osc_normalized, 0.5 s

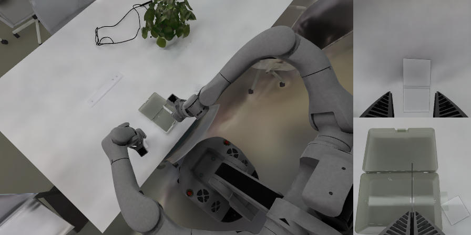R 521 -44 105, 34 0 -94, 0 -100 0, 1. L 582 192 59, 12 -6 -99, 25 97 -3, 60. Camera 308 199 1093, 18 -23 -96, -78 -63 0

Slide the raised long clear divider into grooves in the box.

[-0.002, 0.001, -0.001, 0.000, 0.000, 0.000, 1.00, 0.007, 0.013, -0.017, 0.035, 0.008, -0.011, -0.01]
